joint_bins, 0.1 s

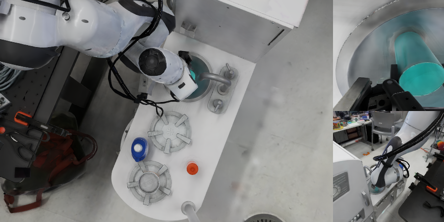R joints 12 87 9 -79 26 184 -31, 616 203 -2, 26 19 -95, -28 95 12, 50. Camera 646 -46 1311, -4 9 -100, 91 41 0

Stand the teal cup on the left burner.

125 118 130 114 128 132 127 31
